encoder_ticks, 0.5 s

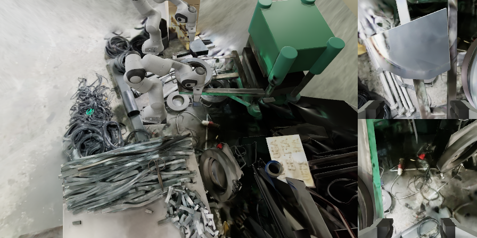R joints 3 -33 4 -165 3 132 62, 322 -349 254, 0 0 -100, -22 -98 0, 49. L joints -14 -31 -10 -160 -6 128 23, 317 250 275, -1 1 -100, 5 -100 -1, 69. Camera 105 -1332 1781, 3 45 -89, 100 -7 0
2082,1667,2092,166,2077,3551,2754,49,1888,1692,1939,232,1983,3499,2315,69

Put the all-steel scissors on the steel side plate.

1976,1615,2000,146,2013,3513,2668,50,1962,1547,2053,172,2055,3423,2467,70
